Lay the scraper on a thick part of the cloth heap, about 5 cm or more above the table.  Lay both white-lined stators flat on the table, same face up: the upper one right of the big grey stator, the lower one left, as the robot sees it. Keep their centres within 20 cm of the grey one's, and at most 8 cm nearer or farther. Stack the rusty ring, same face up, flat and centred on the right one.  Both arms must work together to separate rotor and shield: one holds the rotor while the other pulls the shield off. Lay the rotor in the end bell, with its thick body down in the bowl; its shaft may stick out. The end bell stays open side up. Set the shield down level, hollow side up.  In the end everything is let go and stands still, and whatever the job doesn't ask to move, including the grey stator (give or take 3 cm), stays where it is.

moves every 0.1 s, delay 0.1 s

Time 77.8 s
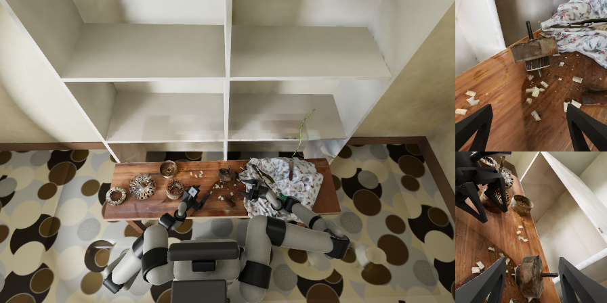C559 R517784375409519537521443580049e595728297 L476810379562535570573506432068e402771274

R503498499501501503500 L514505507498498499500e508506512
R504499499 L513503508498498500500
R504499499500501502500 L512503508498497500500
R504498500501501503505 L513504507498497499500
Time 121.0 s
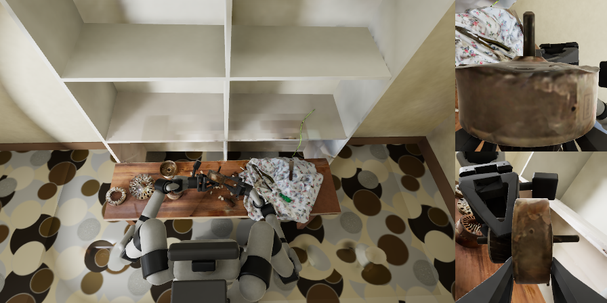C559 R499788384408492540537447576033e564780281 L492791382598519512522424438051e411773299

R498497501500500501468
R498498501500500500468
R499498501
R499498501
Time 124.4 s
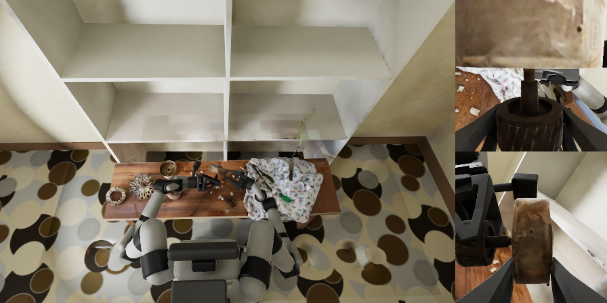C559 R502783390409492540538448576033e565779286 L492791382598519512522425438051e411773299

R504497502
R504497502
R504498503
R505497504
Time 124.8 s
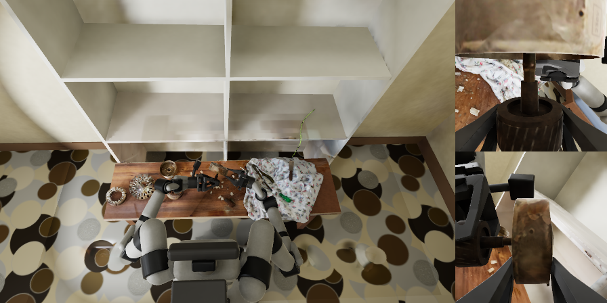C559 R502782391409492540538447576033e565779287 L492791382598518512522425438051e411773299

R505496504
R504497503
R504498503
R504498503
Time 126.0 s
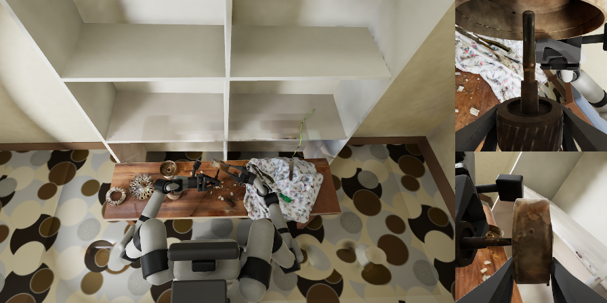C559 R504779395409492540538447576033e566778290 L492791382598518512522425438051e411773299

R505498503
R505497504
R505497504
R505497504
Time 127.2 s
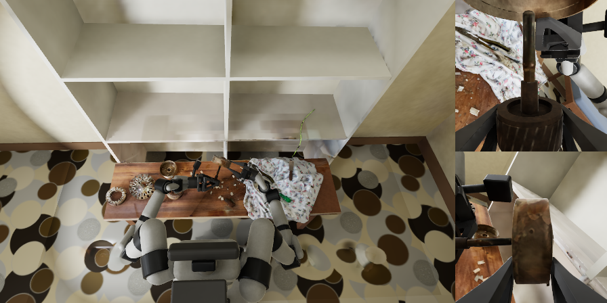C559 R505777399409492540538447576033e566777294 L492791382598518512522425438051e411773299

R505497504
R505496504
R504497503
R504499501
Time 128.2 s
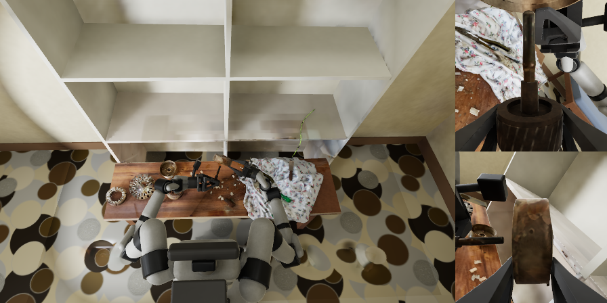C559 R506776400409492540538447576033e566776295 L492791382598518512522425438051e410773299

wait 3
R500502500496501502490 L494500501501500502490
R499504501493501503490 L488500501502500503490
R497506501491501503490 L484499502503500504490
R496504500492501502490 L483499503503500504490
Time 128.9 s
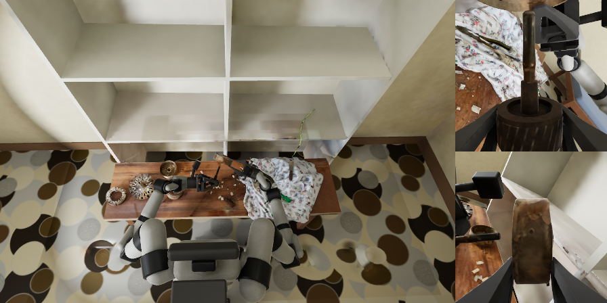C559 R507777401409492542540453579033e566776294 L491791382597520512523425437051e409772299

R496505499492500502490 L484500503502501504490
R497505500491501503490 L484498504503501504490
R496506500490501503490 L482498506504501505490
R496505500491501503490 L483499505504500505490
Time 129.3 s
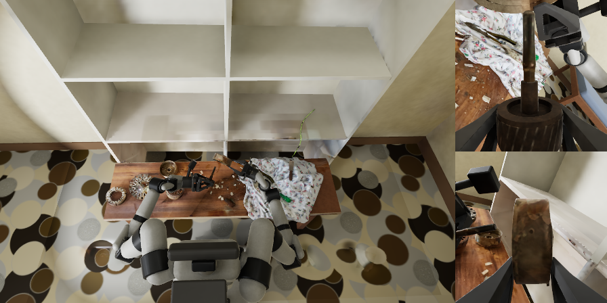C559 R506779402410494543542465583033e567776293 L485792382596525511526428436051e406769299

R496506500491501503490 L484499506504500505490
R496506500491502503490 L484498507504501505490
R496506500490502503490 L482498509504501505490
R496506500491501502490 L482498510504500505490
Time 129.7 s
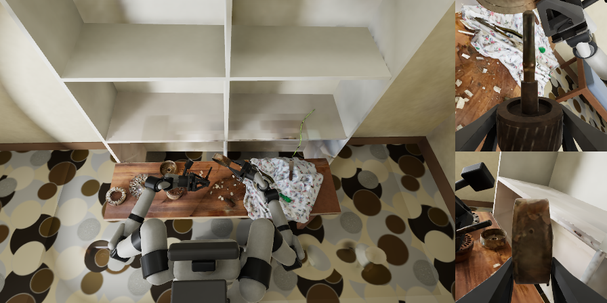C559 R505781402411496546545478586033e567776292 L479792382595530510529431433051e402766299

R497506500491501502490 L482501511504499505490
R496505500491501503490 L482503511505500505490
R496505500490501503490 L481502511505500506490
R496506500491501502490 L482501511504500506490
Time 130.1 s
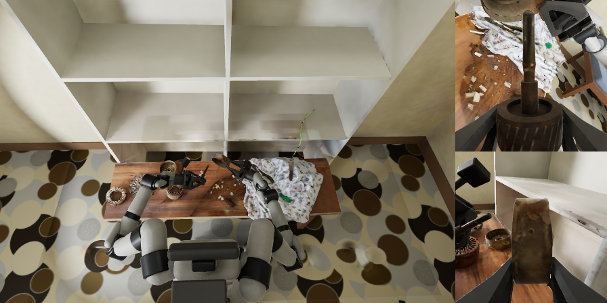C559 R504783403412499547547491588033e568776292 L474793384593535510532436430051e400763300

R496505500491501502490 L484501511504500506490
R496505500491501503490 L484501512505500506490
R496505500491501503490 L484502512504501506490
R496504500491501502490 L484503510504501506490
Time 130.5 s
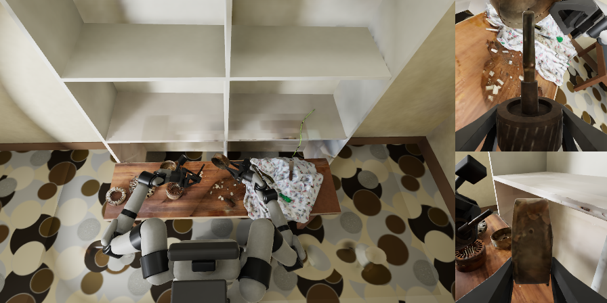C559 R503785403413502549549505587033e568776292 L468793387590542511536441427051e398759301

R496504501491501502490 L484502512504500506490
R496503501491501502490 L485502511504501506490
R496504501491501502490 L484502512505501506490
R495503500492501502490 L484502512505500506490
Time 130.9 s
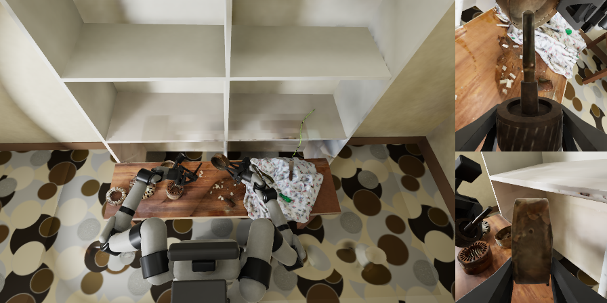C559 R503788403413505550550518585033e568775292 L464795390587547511539447425051e396756303

R496503501492501503490 L484503512504500506490
R495504501491501503490 L484503511504501507490
R495504502490501503490 L483502512505501507490
R496504502491501502490 L484501512505501506490
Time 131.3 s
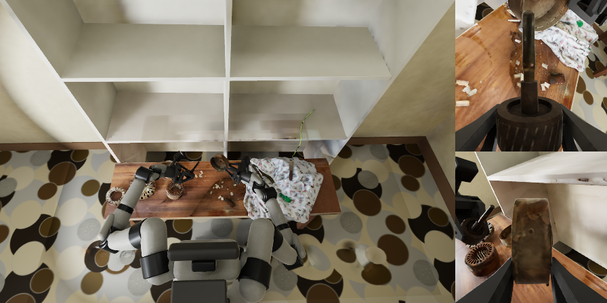C559 R502790403414508550550531581033e568775293 L459796393584553512541453422051e396754305

R497504502491502502490 L484502512504501506490
R496504502491502503490 L484503512504500507490
R496505501491501503490 L484502512504500507490
R496504502491501503490 L484501512505501506490
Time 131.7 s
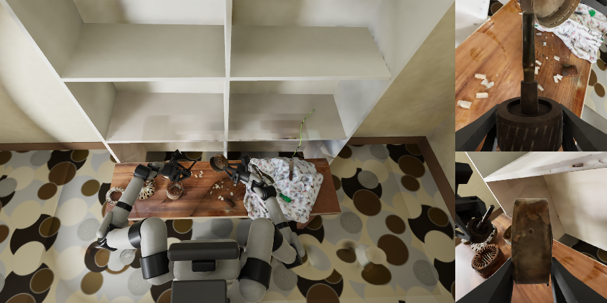C559 R501791404414512550550543575033e568775295 L455797396580559513543459420051e395751307

R497506502491501502490 L483501513505501506490
R496505502491501502490 L482502512504501507490
R496505502491501503490 L483502512504501507490
R495504501491502503490 L484500512505500506490
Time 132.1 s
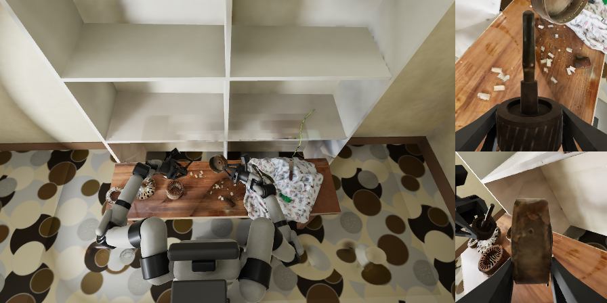C559 R500793404415515550549554568033e566775296 L450799400575564514545466417051e395749308

R496506501491502502490 L483501512505500506490
R496506501490501502490 L482502512504500507490
R497505502490501503490 L481502513504501507490
R496503502491501503490 L483500512505501507490
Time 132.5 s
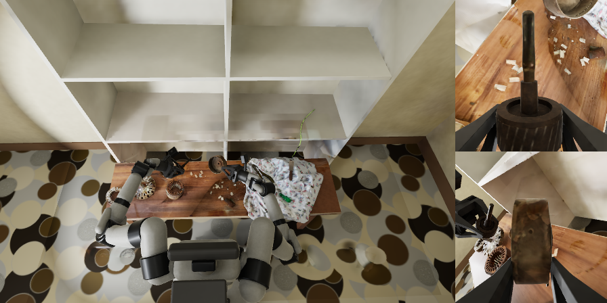C559 R499796405415518550548565559033e565776298 L445800403571569516546473416051e395747309

R496504502491501503490 L483500512505501507490
R496505502491501502490 L483501512505501507490
R497505502491501502490 L482502513504500507490
R497504502492501502490 L483502512504500506490
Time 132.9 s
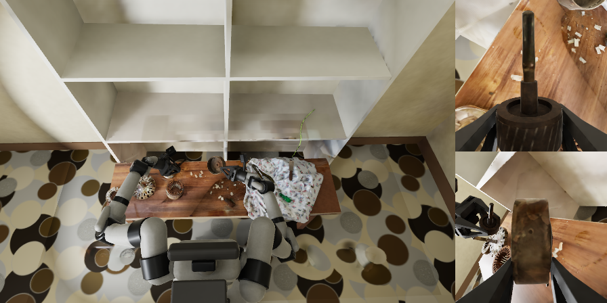C559 R497798405415521548546574549033e562777300 L439802406565574518547480414051e395746311

R498505503491502502490 L485502511504501506490
R498505503491502503490 L485503511504501506490
R497505502491501503490 L484503512505501506490
R497505502491501502490 L485502512505501506490
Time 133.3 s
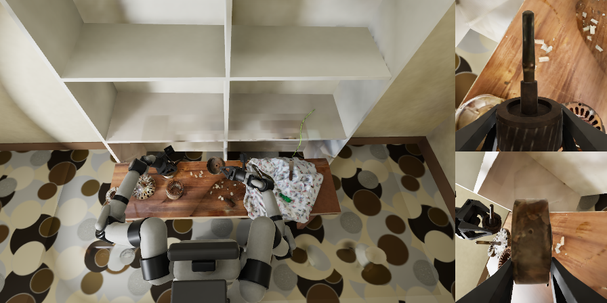C559 R496801406415524547544581538033e560777303 L434804409560578520547487413051e395745312

R496505502491501502490 L486504511504501505490
R496505503491501503490 L487505511503500505490
R496506502491501503490 L486507511503500505490
R497506502491501502490 L487506510504501505490
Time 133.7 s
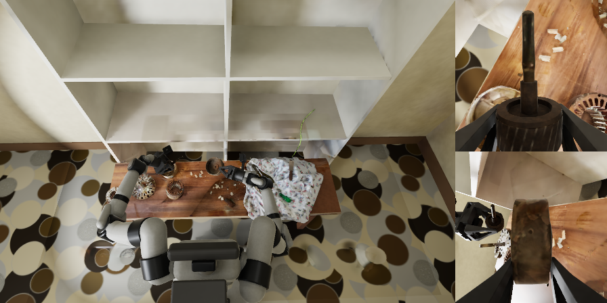C559 R495803406415527545541587526033e557778305 L430807411555580522547492412051e396745313

R496506501491501502490 L488507509503501504490
R495507502491501503490 L489509509503500503490
R494508502491501503490 L490510509503500503490
R495507501491500502490 L490509508502500503490
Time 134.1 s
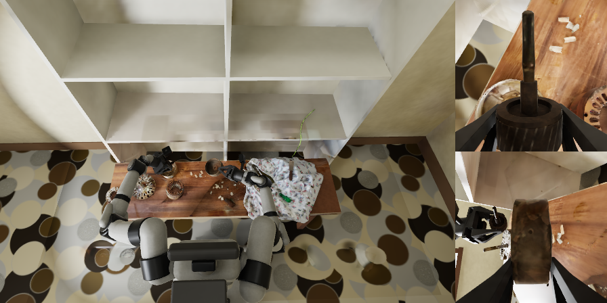C559 R494807407415529543538591513033e553778308 L427811413553582523546496411051e398746315

R494508501491500502490 L491510507502500503490
R493510502491501503490 L491509507502500503490
R492512502491501503490 L493509507502500502490
R492510501491500503490 L493508507
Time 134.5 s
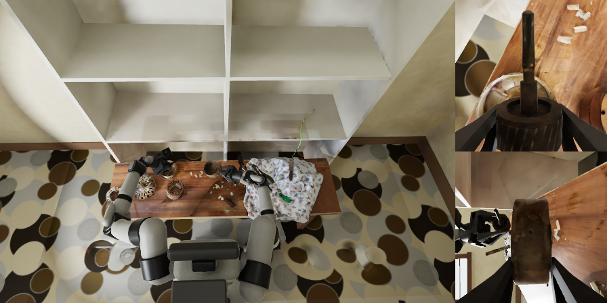C559 R492811407414532541535594500033e550778311 L425816415551583524545497411051e400748316

R494510501493500502490 L493507506
R494510502495500502490 L493505506502500502490
R495513501495500501490 L493504506503499502490
R494514500494500501490 L494505506503499502490e505506501
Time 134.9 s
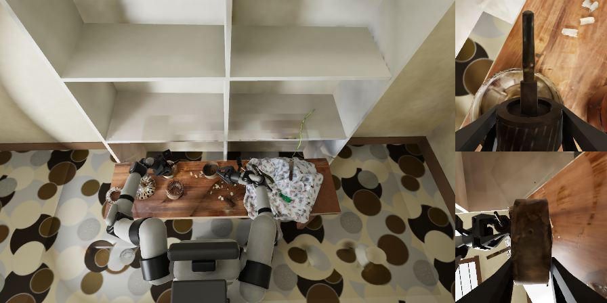C559 R490817408414533539532594490033e547777314 L425820415551583523545497411051e402750317

R495512501 L493507506
R496512500 L494511503
R498510500 L495510502
R498505500 L494504503
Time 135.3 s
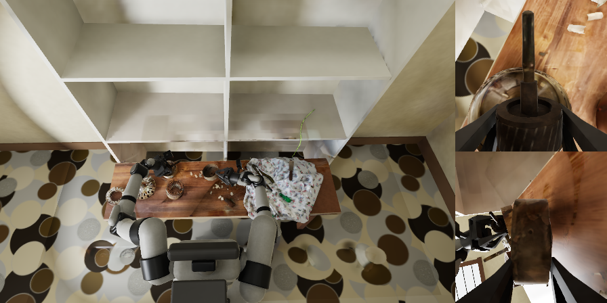C559 R489822408414534538530594485033e546776316 L424824415550583524545499411051e404752318

L493499504
R499501500501499499525 L493496505502500501514
R499502500501499499525 L493497505501500501511
R499501500501499499524 L494497505501499501510
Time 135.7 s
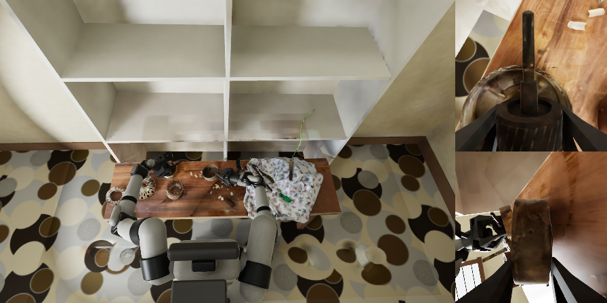C559 R489823408414533538530594486042e546775317 L425825416551583524545499411055e404752318

R501503499500500499506 L493500502
R501504499 L493497498
R501504498 L492491497
R501504498 L493487497
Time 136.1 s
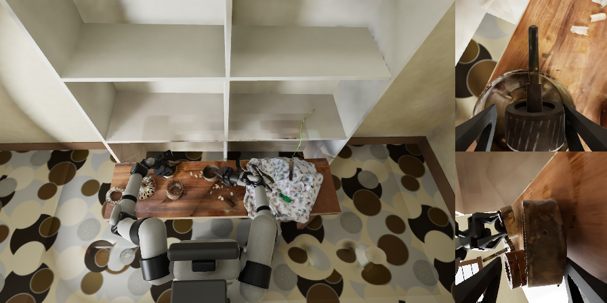C559 R489823408414533538530594486057e546775317 L424823417550583525545500411060e404752318

R500503499 L495493497
R504501497 L496493497
R508501495 L496490495
R512500494 L494487494
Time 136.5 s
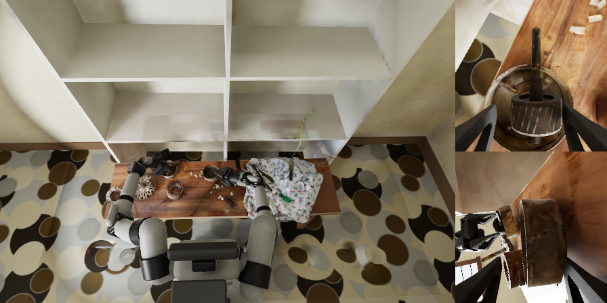C559 R489823408414533538531594487057e546775317 L422818416550583526545501411060e402750317

R512500493 L493488494
R513499493 L492488495
R512499493 L493488495
R513500493 L493487495
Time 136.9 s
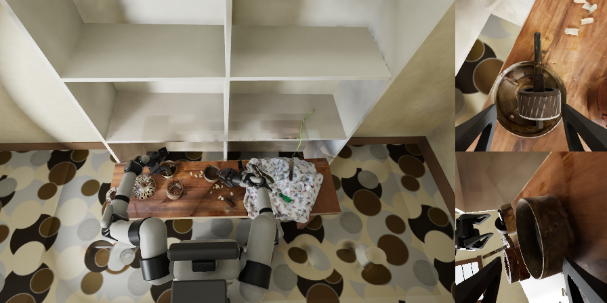C559 R493822406413532538530595487057e548776315 L420813415549583526545501411060e398747315

R512501493 L494488495
R514486488 L489481492
R517470482 L483473489
R518461480 L478468487
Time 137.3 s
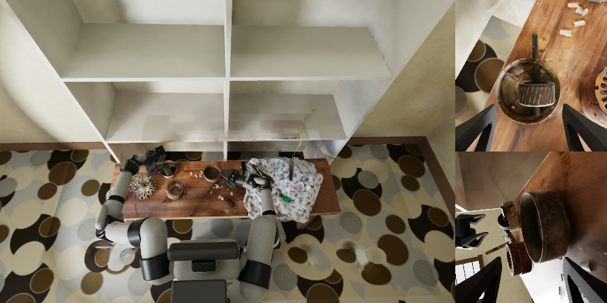C559 R497817403413532538530595487057e551777311 L417806413550583526545501410060e395743312

R516463478e527499476 L477468486
R509481484e524495485 L487484489
R507499492499499497500 L494498494
R504506498 L500505496
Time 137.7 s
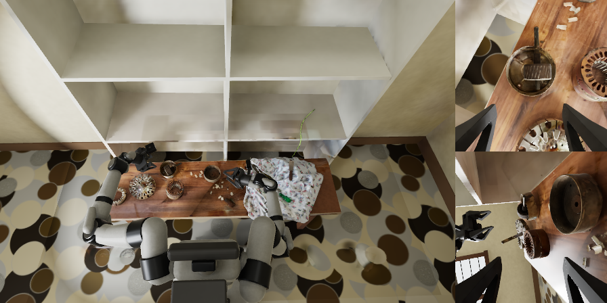C559 R502804397413531538529595488057e558778304 L409794410548583527545503411060e389736307

R503504499 L502505496
R502503499 L501504497
R502502499 L501504497
R502502499 L501503498
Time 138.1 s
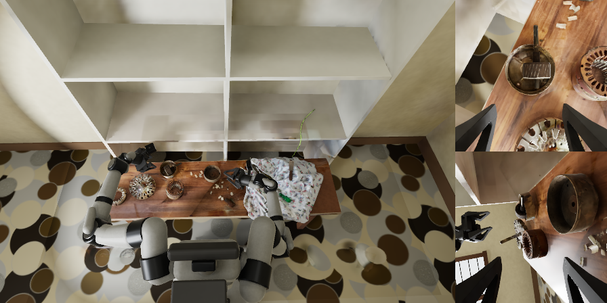C559 R502805397413532538529595487057e558778303 L409795409548583527545502411060e389736307

L501502498
L501502499
L500502499
hold
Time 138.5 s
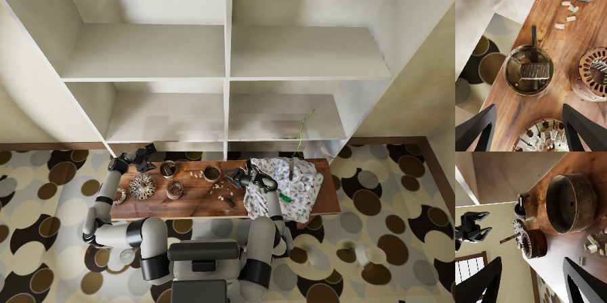C559 R502805397413532538530595487057e558778303 L410795409549583526545501411060e389737307

hold
hold
hold
hold
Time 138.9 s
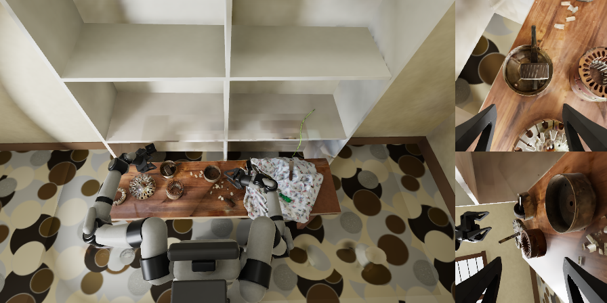C559 R502805397413533537530594487057e558778303 L410795409549583526545501411060e389737307

hold
hold
hold
hold
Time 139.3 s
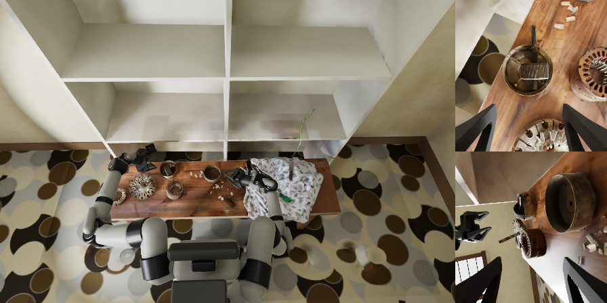C559 R502805397413533537530594487057e558778303 L410795409549583526545501411060e389737307

hold
hold
hold
hold
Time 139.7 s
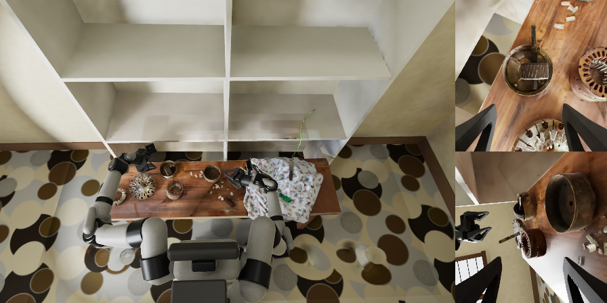C559 R502805397413533537530594487057e558778303 L410795409549583526545501411060e389737307

done
